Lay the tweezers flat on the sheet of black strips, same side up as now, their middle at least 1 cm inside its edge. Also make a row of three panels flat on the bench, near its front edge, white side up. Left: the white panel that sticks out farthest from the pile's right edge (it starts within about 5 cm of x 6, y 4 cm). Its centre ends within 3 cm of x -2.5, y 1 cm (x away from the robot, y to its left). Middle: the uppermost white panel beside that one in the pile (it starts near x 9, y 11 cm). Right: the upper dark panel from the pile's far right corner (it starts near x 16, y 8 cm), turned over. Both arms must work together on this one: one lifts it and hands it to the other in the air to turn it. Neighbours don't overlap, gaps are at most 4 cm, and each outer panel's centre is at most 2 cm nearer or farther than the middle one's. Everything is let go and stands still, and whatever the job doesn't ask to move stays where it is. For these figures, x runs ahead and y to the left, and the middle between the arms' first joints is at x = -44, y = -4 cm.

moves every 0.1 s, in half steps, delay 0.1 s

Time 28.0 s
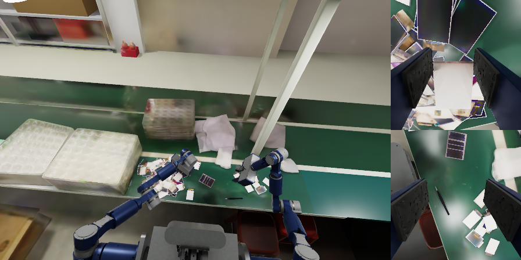C550 R563748370472593522538490592058e609734322 L481799399490599508580513441042e444726337

L537518471503484497490e517522481
L555524458505480495490e521534471
L568524447506474492490e527538463
L574522440506470490490e530540458
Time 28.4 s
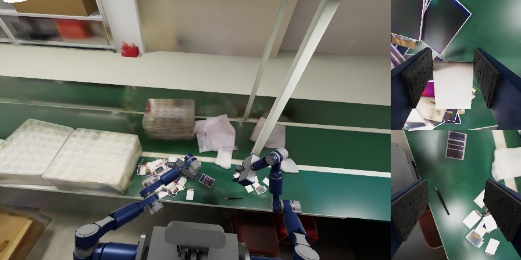C550 R563748370472593522538490592058e609734322 L492803391493599510589511456042e448731332

L577518435505468488490e531538454
L575512435504466486490e528536453
L569506441504468486490e525530456
L557500451503472487490e523524462
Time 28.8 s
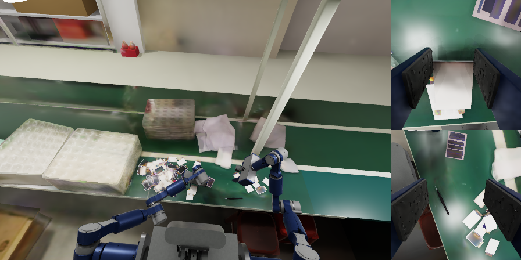C550 R563748370472593522538490592058e609734322 L508806378499599513598503481042e454738323

L543498461501478489490e517516470
L525500476500488494490e510508483
L510500491e505502495
hold
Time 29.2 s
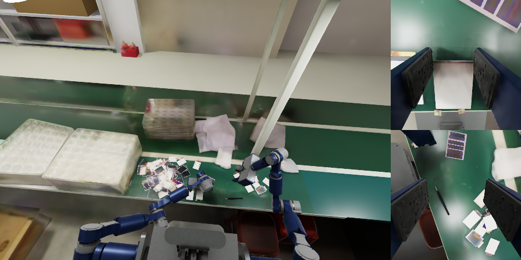C550 R563748370472593522538490592058e609734322 L514805372503599514600498491042e457741319

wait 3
L500504500
L500508500501500502490
L501508502
L501508502
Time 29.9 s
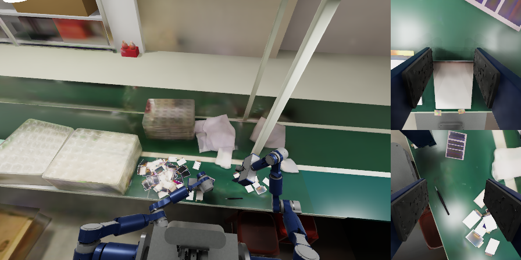C550 R563748370472593522538490592058e609734322 L514807372502599514600499491042e457741318

L500510500
L500510500
L500508500
L500510500
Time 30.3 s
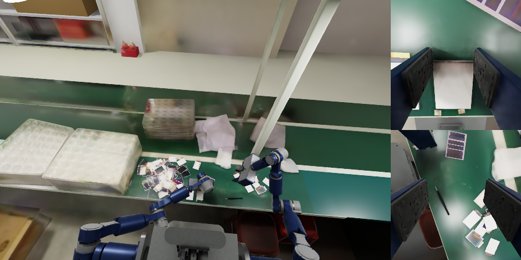C550 R563748370472593522538490592058e609734322 L515808372503599514600499491042e457741318

L500510500
L500500500
L500500500
hold
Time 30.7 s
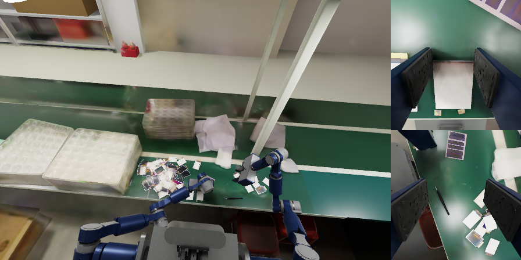C550 R563748370472593522538490592058e609734322 L515809372502599514600499491042e457741318

L500500500
L499498498
hold
L498500501500500500514
L500500500500500500510
hold
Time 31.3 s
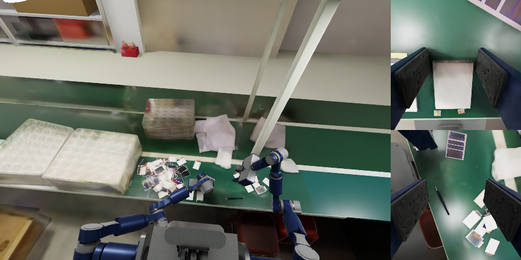C550 R563748370472593522538490592058e609734322 L515809372503599515600498491053e457741318

hold
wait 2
L493454512
L486406525
L491438519
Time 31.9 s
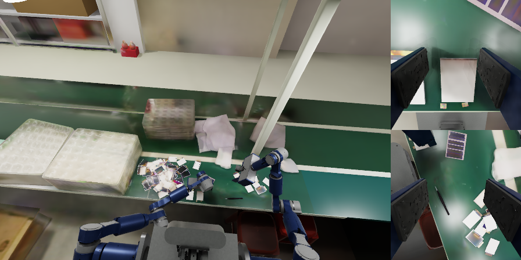C550 R563748370472593522538490592058e609734322 L512800375502599515600499492052e457740319

L498486507
L500500500
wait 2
L499502502500502500500e499500502
L493508510500508500500e494498508
